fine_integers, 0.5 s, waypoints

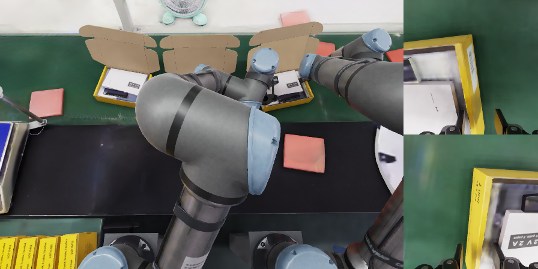R 662 -432 49, 20 27 -94, -31 93 20, 37. L 618 -230 46, 28 -17 -95, -8 98 -20, 37. Camera 105 10 903, 35 -1 -94, -1 -100 1
66163,-43177,4873,-4144,28496,3507,3724,61848,-22966,4614,-1594,28538,-2703,3735

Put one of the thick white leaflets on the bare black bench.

65646,-42541,5657,-4131,28539,3529,3685,61757,-23888,5605,-1595,28564,-2719,3685
